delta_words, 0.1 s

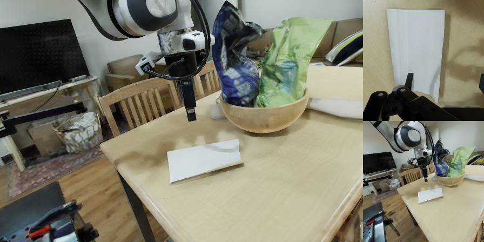R -16 232 525, 0 100 0, -8 0 100, 88. Camera 385, -8 43 90, 98 17 0

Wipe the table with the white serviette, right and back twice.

R right 1 up 1 away 2 tipaway 0 open 1
